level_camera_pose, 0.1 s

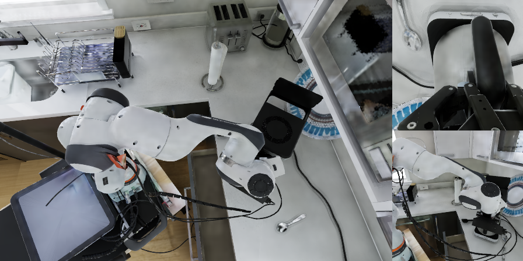R 257 835 223, 25 87 44, -85 -2 52, 28. Camera 1008, 0 92 40, 100 0 0
R564709306525587544415498552028

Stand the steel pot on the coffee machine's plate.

R564709306524587543414498552000
